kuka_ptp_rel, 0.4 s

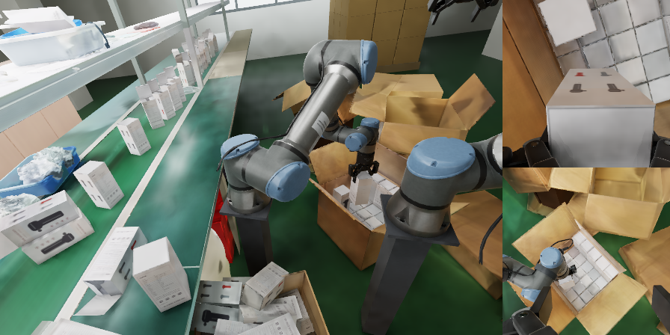R joints -73 -53 -111 -77 82 15, 367 -312 1174, 50 1 -87, -1 -100 -2, 87. L joints -118 -152 -93 -30 87 -51, 471 -172 477, -10 0 -99, 37 -93 -3, 70. Camera -565 2 1326, 75 30 -59, 27 -95 -13

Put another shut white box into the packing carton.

L: PTP_REL {A1 0.47, A2 -14.77, A3 6.80, A4 11.74, A5 1.75, A6 -14.52}
L: GRIP(69.6)
